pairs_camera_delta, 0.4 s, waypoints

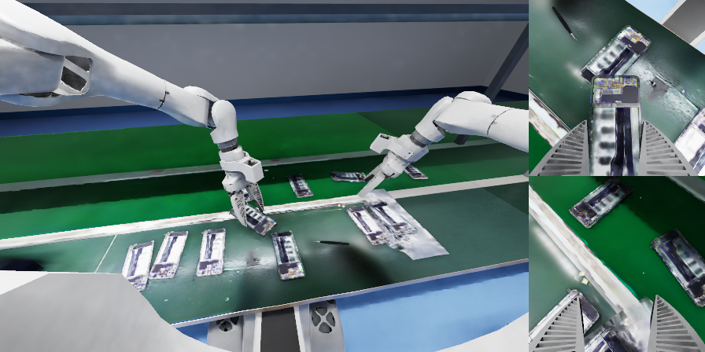R 396 41 767, -31 62 72, 55 -50 67, 100. L -39 132 656, 25 88 40, -65 46 -61, 73. Base. Camera 572, -1 -81 -59

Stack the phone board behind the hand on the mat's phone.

R: position x=+0 y=+0 z=+0 grip=+1 | L: position x=+56 y=+30 z=-31 rotation rx=+0.3 ry=+19.8 rz=+14.2 grip=-7 | base forward=+0 left=+0 turn_left=+0.0
